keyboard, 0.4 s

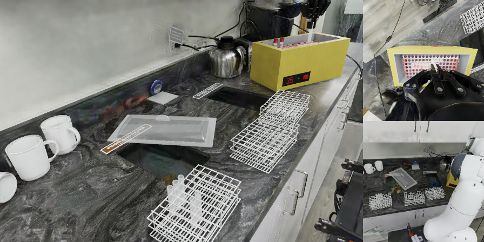R 489 183 1015, 2 100 -1, -93 1 -36, 12. Camera 414, -3 49 87, 100 7 0

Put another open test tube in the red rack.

> f9 x12
